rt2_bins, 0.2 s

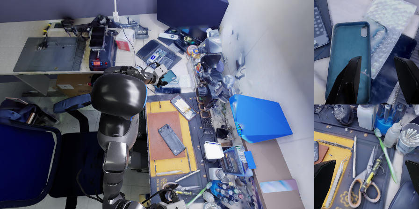R 228 -268 156, 72 33 -61, 39 -92 -4, 82. L 172 300 78, 64 37 -67, 50 -86 1, 40. Camera 135 -167 800, -1 40 -92, 100 2 0

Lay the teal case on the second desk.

0 128 128 128 128 128 128 0 126 129 124 127 128 135 132
